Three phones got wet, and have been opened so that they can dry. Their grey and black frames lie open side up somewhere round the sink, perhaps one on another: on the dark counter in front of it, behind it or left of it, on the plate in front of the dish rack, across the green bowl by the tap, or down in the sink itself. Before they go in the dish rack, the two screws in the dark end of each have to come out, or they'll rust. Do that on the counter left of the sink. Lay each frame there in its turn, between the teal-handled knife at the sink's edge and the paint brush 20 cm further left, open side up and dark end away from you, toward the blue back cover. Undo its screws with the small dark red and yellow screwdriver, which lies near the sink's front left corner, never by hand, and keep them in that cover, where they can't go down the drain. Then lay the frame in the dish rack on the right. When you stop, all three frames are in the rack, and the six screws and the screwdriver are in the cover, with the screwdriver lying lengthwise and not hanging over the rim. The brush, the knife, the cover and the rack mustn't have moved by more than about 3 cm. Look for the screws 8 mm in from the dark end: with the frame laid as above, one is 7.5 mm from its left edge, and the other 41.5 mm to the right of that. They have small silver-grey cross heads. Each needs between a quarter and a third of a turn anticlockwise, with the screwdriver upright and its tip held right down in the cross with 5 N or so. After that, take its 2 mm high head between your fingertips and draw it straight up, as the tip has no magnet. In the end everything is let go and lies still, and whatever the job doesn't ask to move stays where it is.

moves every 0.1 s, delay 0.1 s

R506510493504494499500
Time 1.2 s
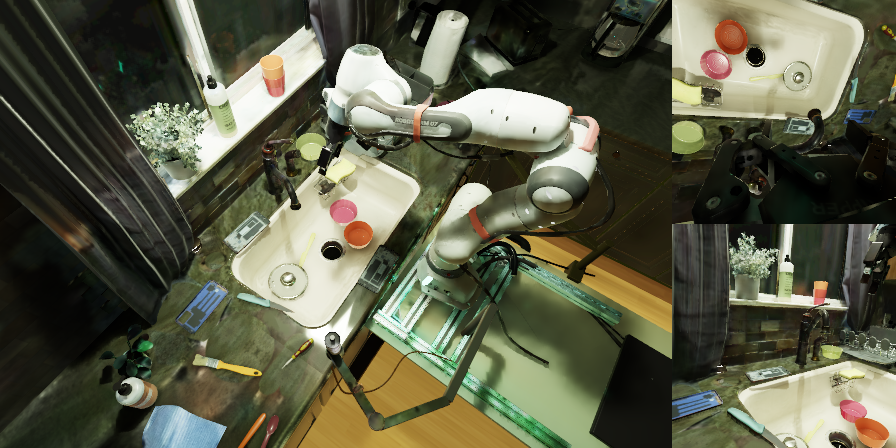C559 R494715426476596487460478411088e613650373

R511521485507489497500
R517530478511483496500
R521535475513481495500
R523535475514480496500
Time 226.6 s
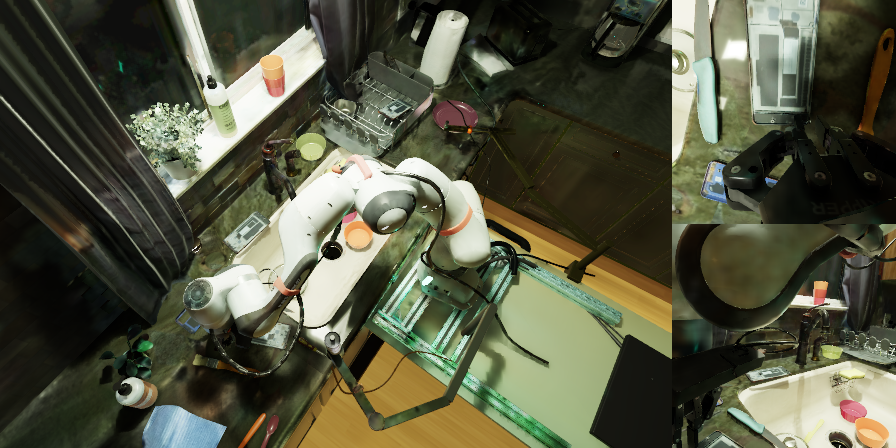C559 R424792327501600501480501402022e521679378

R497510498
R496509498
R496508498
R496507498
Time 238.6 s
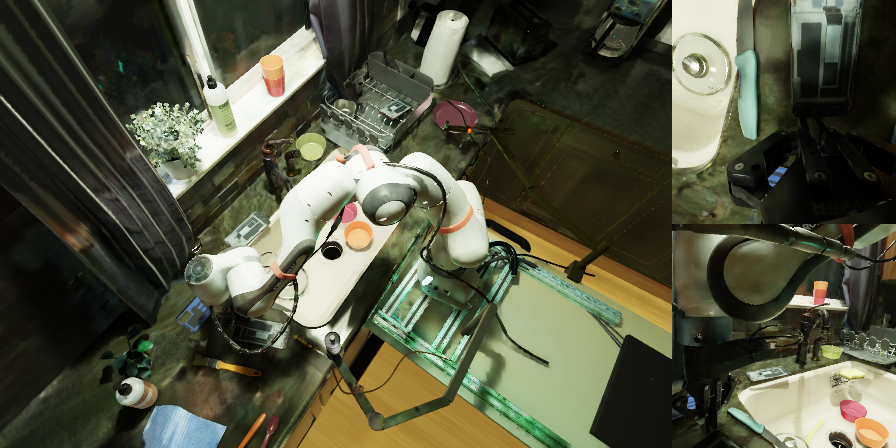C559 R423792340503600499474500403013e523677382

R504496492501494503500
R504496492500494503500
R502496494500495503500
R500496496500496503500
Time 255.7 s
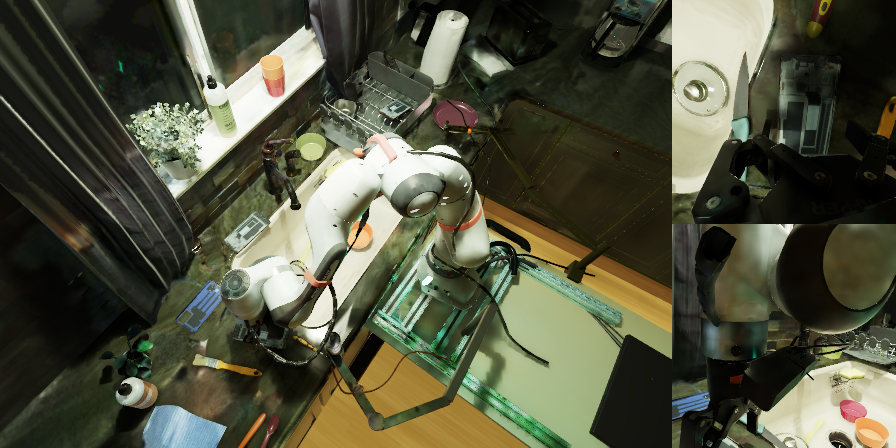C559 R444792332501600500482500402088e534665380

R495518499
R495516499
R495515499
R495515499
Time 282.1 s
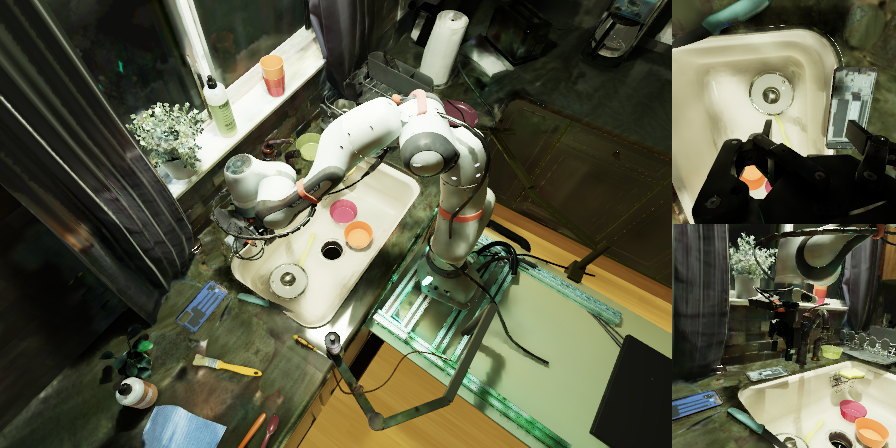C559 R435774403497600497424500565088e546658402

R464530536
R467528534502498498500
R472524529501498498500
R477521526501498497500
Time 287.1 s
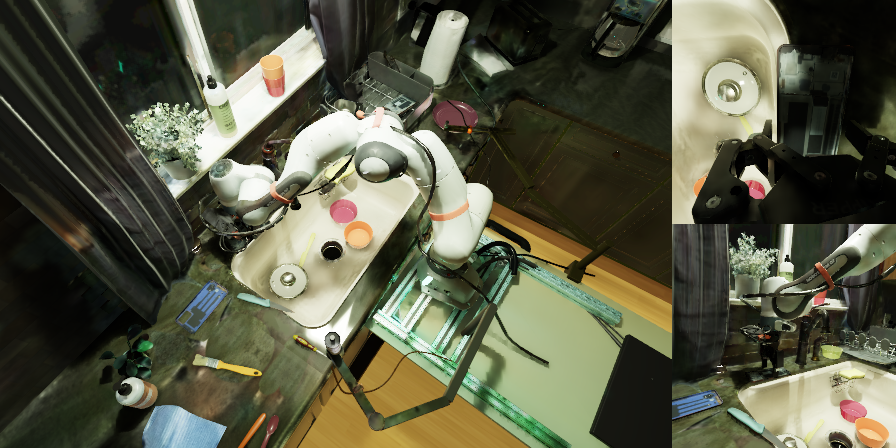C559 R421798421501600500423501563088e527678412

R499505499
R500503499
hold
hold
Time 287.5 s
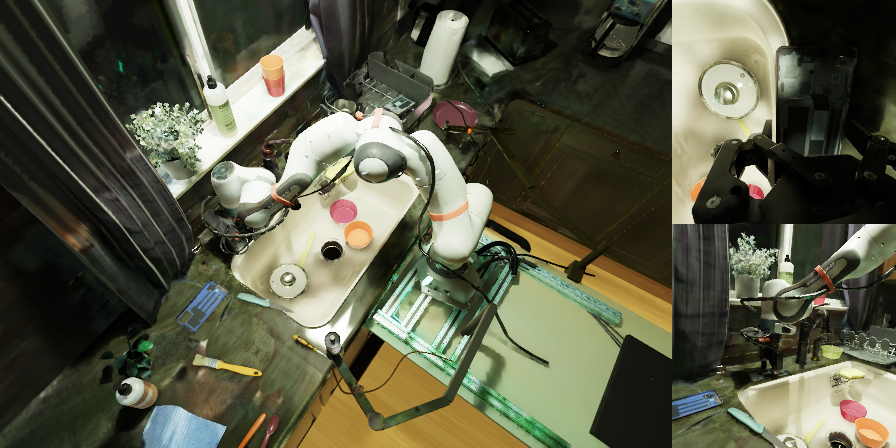C559 R421800420500600500423500564088e527678413

R500498500
hold
hold
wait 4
R500498501500500500467
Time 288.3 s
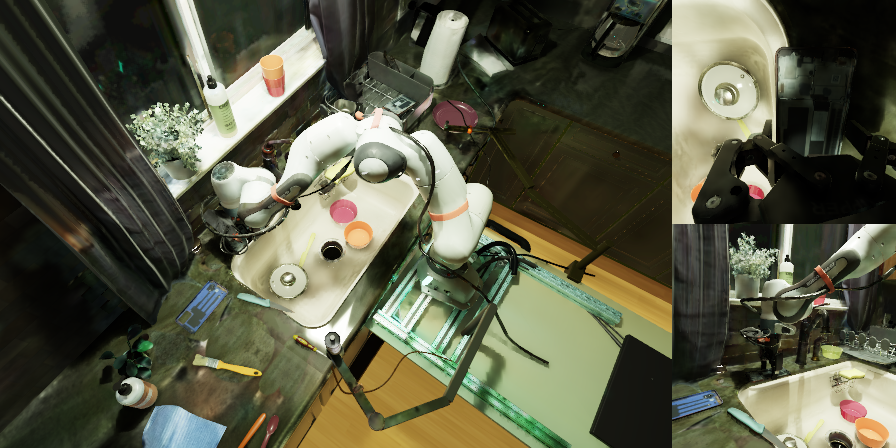C559 R420800420500600500423500564088e527678413

R500498501500500500467
R500498500500500500469
R502501499500500499477
R502501499500500499477
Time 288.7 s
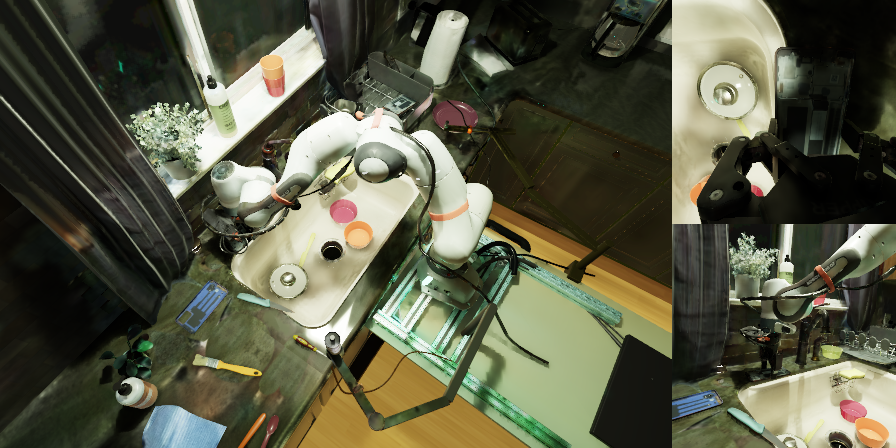C559 R420799420500600500423500564078e527678412

R502501499500500499477
R502501499
R502501500
R502501500
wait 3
R500477499
R501454498
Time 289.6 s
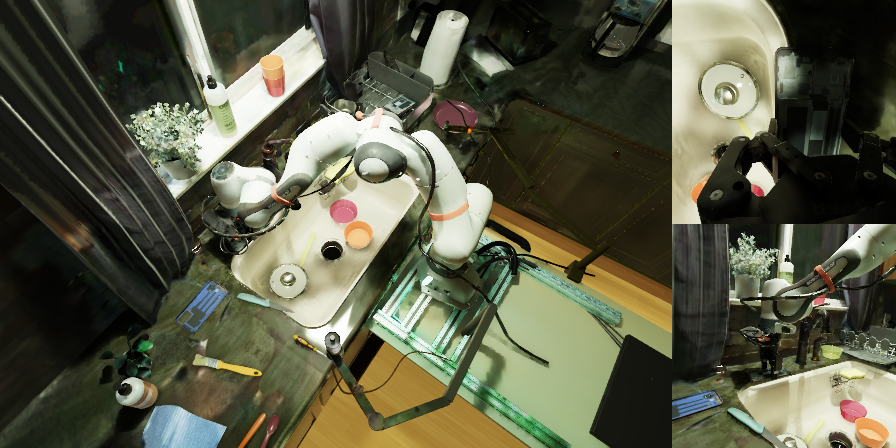C559 R421799420500600500423500564078e527677412

R502448486500493500490
R503448473499487501490
R505465458498481501490
R510483451497478500490
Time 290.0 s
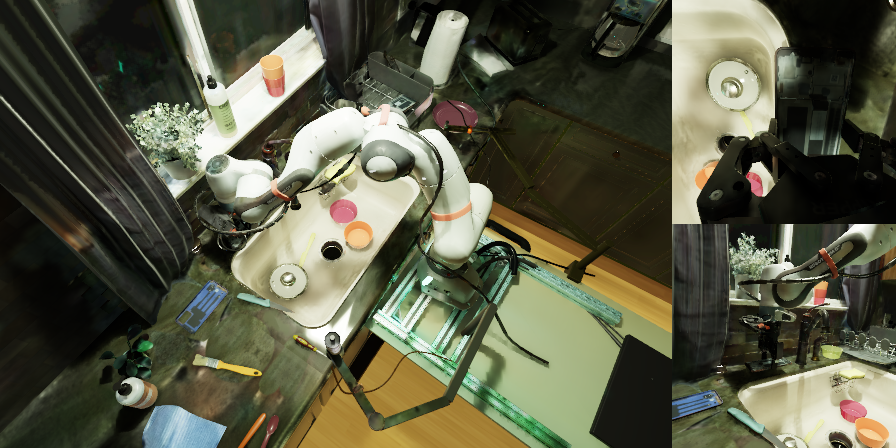C559 R420785416500600503418498558078e530672409

R513496449497476499490
R514501451497476499490
R513501453498475500490
R511499455498475501490
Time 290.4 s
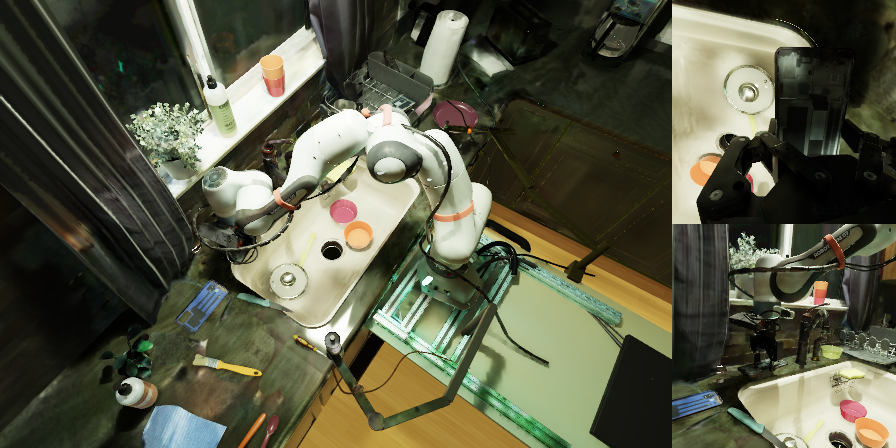C559 R424785401502600501408502539078e532669405

R509497455499475502490
R508497456499475503490
R507497456499475503490
R507498456499474503490
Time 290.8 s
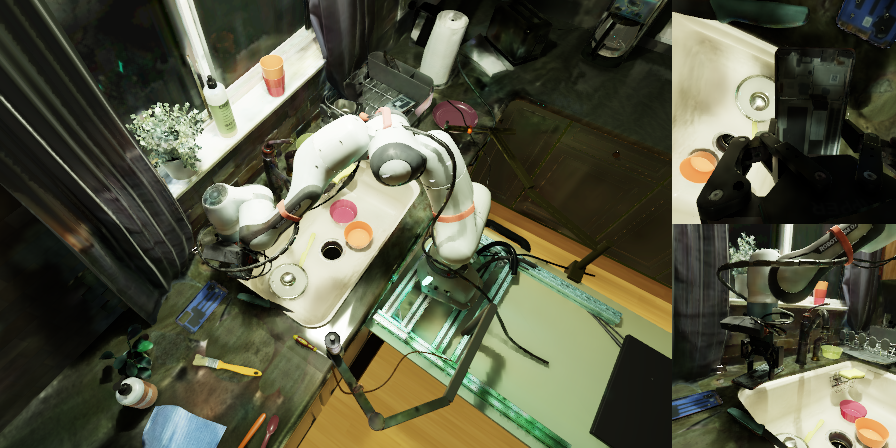C559 R427786387503600500401503517078e532668402

R506498457499474503490
R506498457499474504490
R505497456499474504490
R505497456499474504490
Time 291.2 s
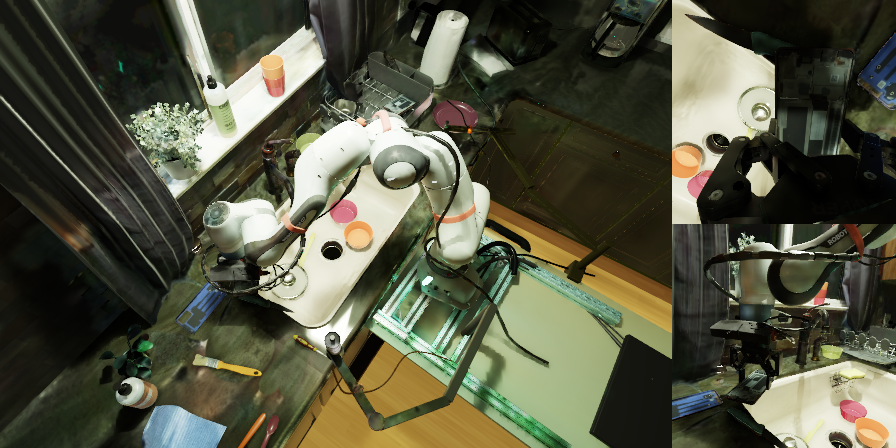C559 R430787373503600500400503493078e532667399

R505497456499475503490
R505497456499475503490
R504497456499475503490
R504498455499474503490
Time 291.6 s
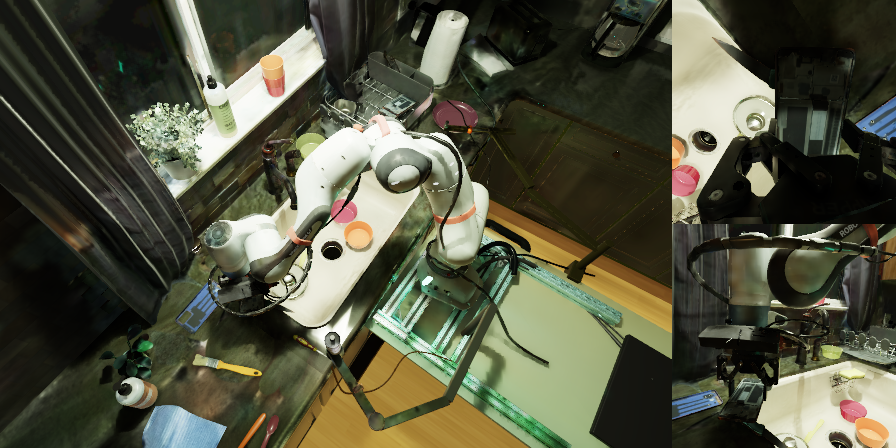C559 R433787359503600501404503471078e532667396

R503499454498474503490
R503500454498474502490
R502501453498475502490
R501502453498475502490
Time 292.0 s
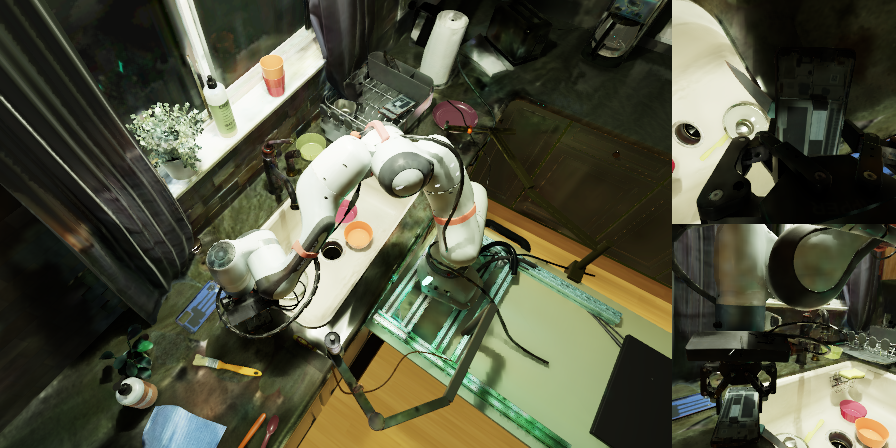C559 R436787346502600502414502449078e531667392

R501503452498475502490
R499502452497475501490
R496501465497481501490
R493507471497484501490
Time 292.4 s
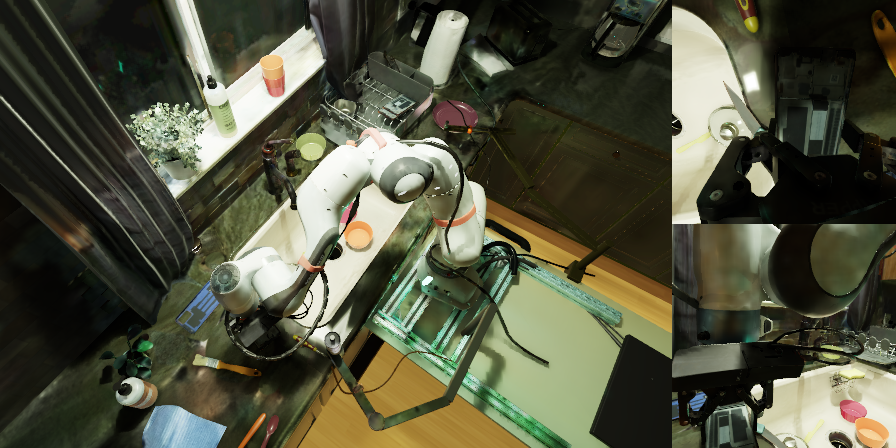C559 R439788333501600502427502432078e530668389

R491512477497486501490
R490514479497488501490
R489516483497492501490
R487516487497494502490
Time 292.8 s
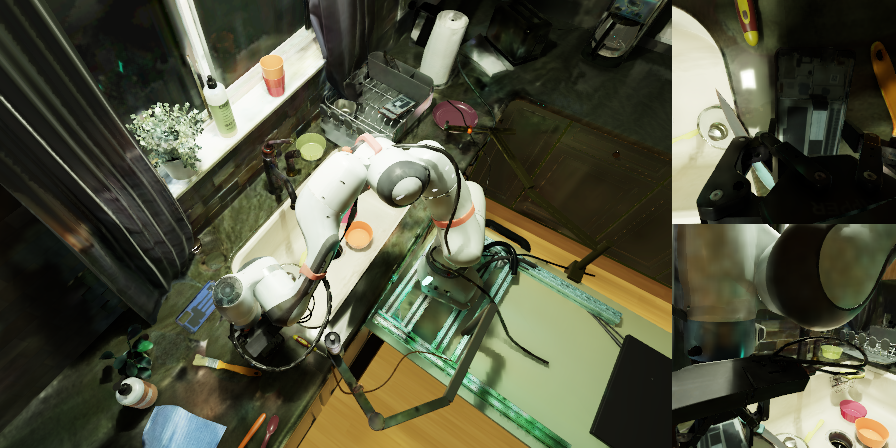C559 R441792329502600503434503425078e528670387

R485515490496496502490
R485513493497497502490
R485511494497498502490
R485508493497498503490
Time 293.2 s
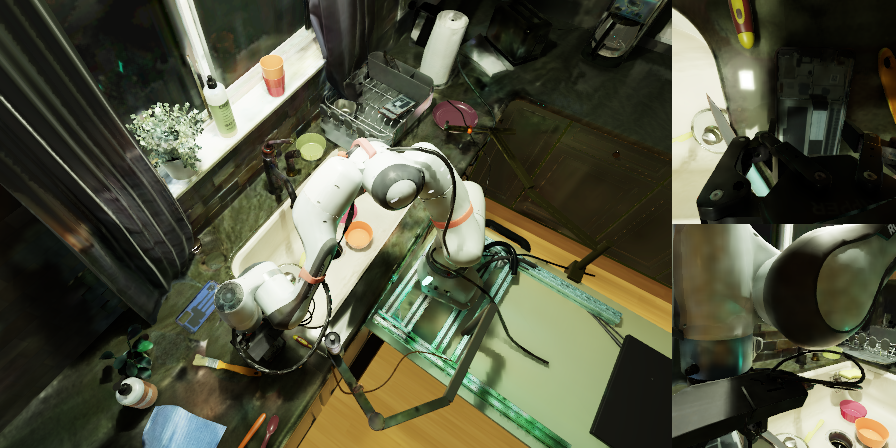C559 R441796328503600503435504424078e526673387

R485507492497498503490
R486507492497498503490
R486505493497498503490
R486505493497498503490
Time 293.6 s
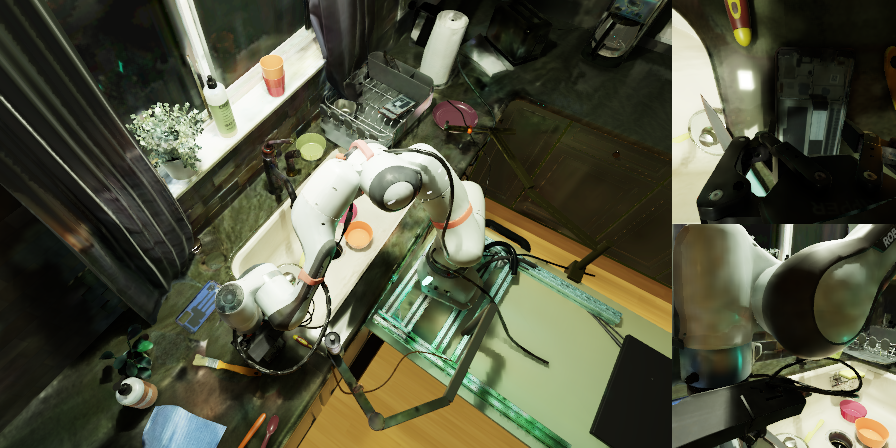C559 R441798328502600502436503424078e525674387

R486504494497498503490
R486503494497498502490
R487502493497498502490
R487501493497498502490
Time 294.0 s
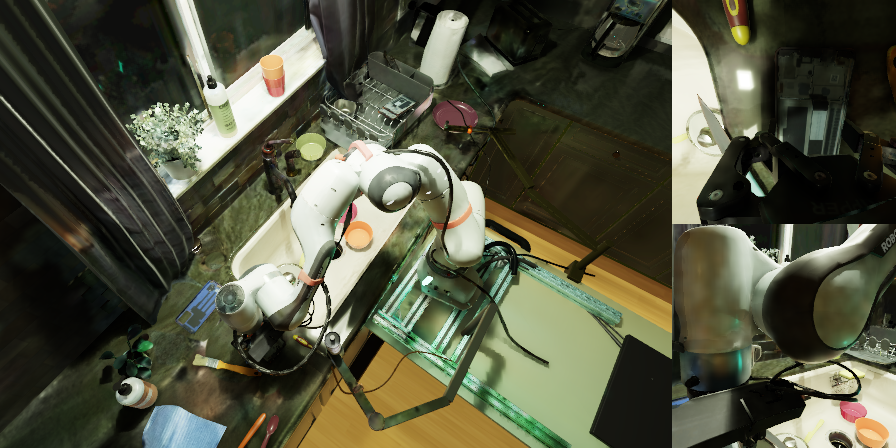C559 R440799328502600502436503424078e524675387

R487501493497498502490
R487502493497498502514
R489502494498498502510
R492501496499499502510
R495500498499499501505
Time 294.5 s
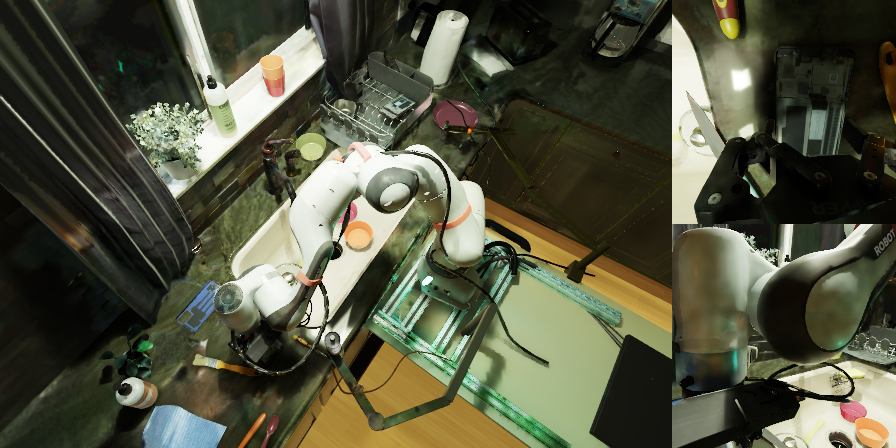C559 R438799327501600500436500423088e523676387

hold
hold
hold
R502499501
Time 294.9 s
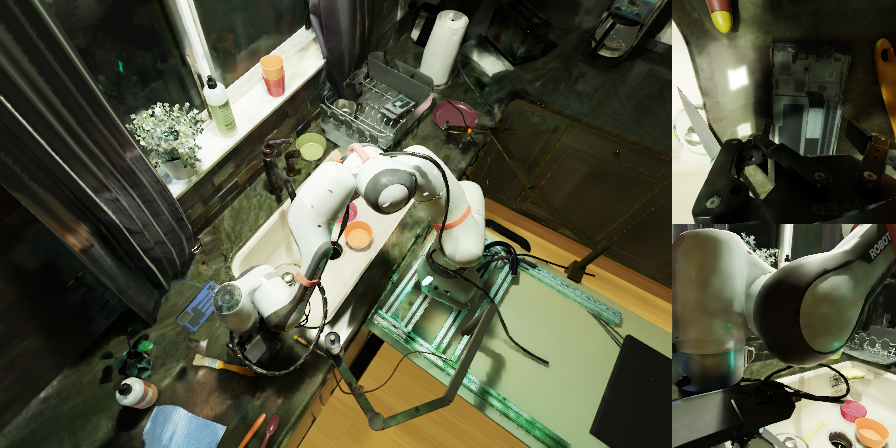C559 R437799326500600500437500422088e523676388

R502499501
R502499501
R502499501
R502499501
R502499501
R502499501
R502499501
R506484501499500497500
R510468500498500495500
R519465499494498489500
R527467499492497483500
R532475499489496479460
R533482498487496477460
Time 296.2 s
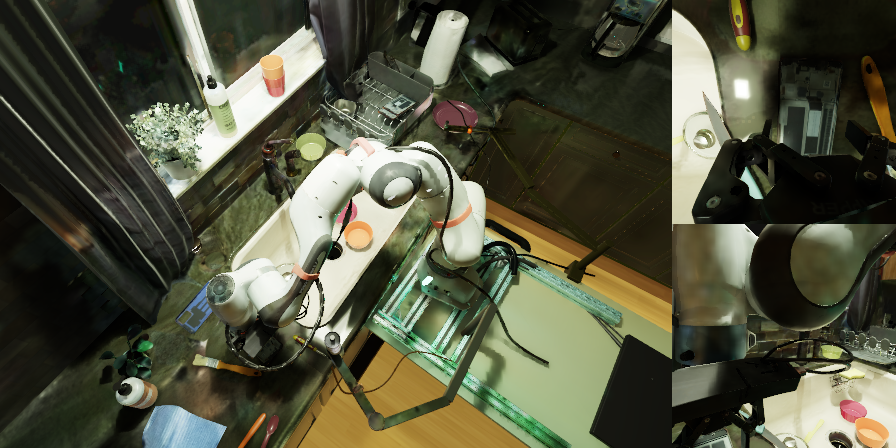C559 R442791326512599493439502421086e525674390

R533486496486496476460
R532489493485496476471
R531491490484496476481
R530492488483496476491
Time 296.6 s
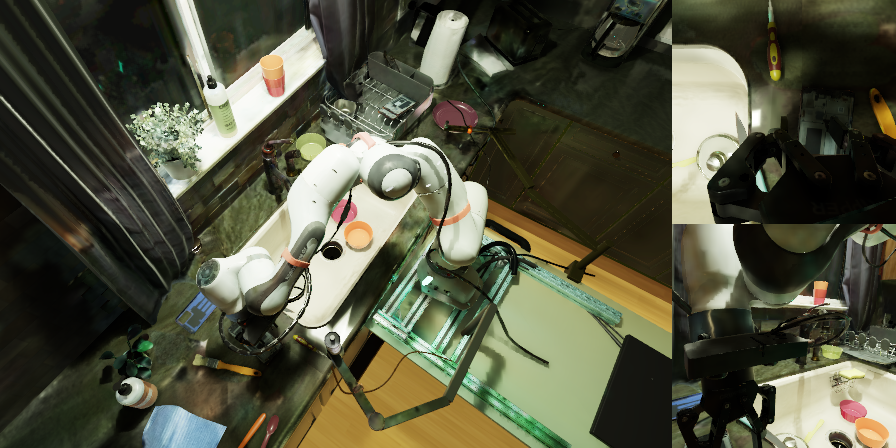C559 R452787327533593484443506418046e524675395

R530494488482497476500
R529494488482497476500
R529496489482497476500
R528496489482498477500
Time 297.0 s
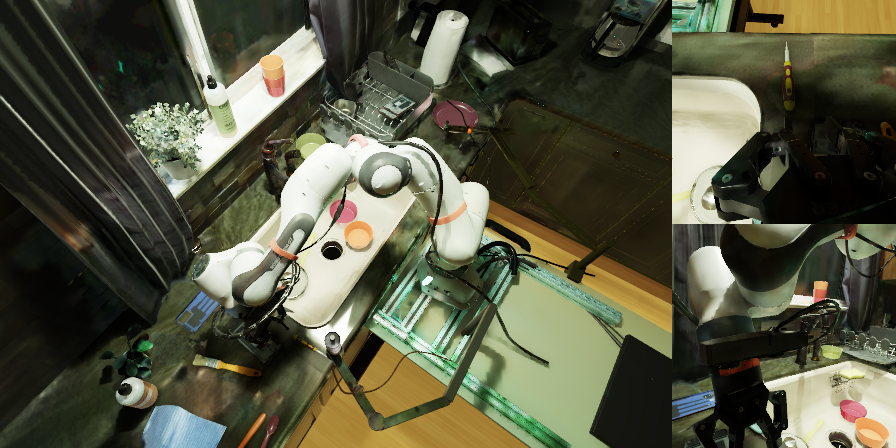C559 R462787326553581473448506415046e521681399

R519496490486499482500
R516495491487499484500
R514493491488499485500
R514492492488499486500
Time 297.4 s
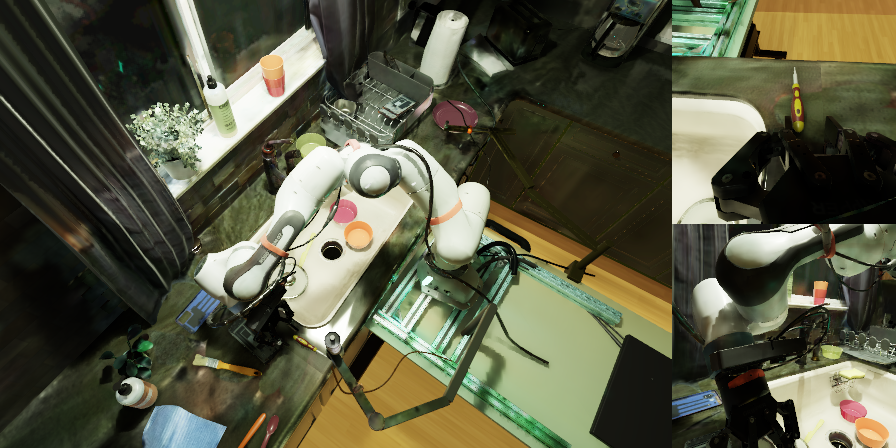C559 R469788324565568466450504414046e517687402

R512492493489499488500
R510493494490500489500
R509492495491500490500
R508492495492500490500
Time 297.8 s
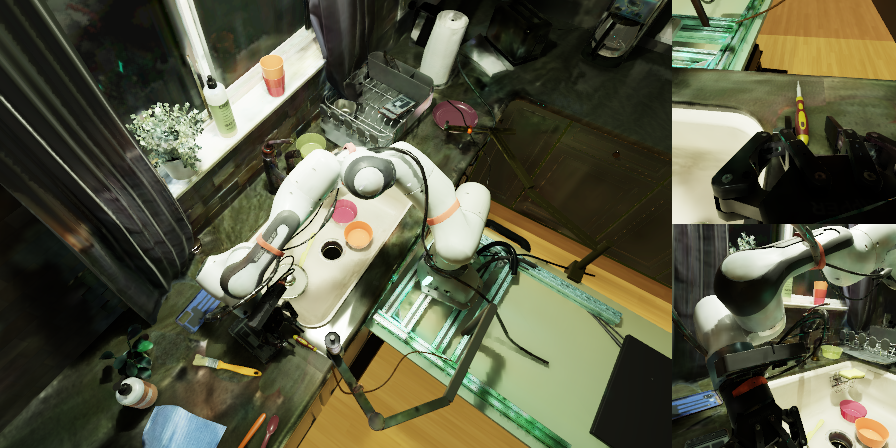C559 R473789323571560462451502413046e516691403

R507492495493500491500
R505492495493500492500
R505492496493500492500
R502491496494501494500
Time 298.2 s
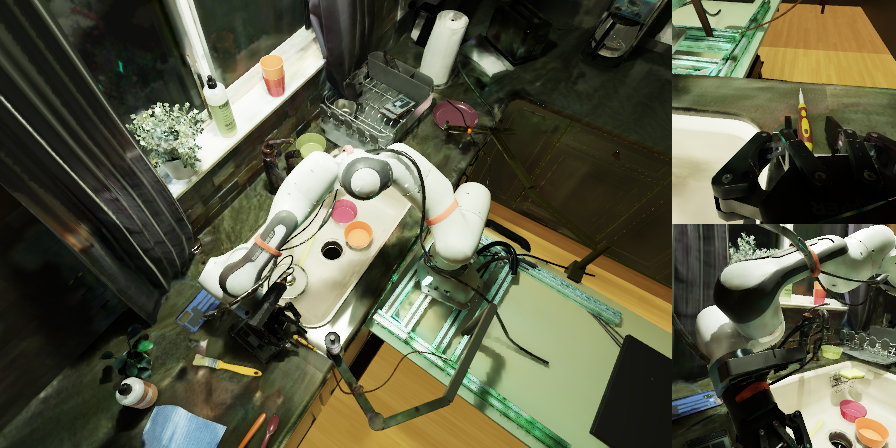C559 R475789323574555461452502412046e515694404

R500491497495501495500
R499491497496501496500
R499490498497501496500
R499490497497501496500
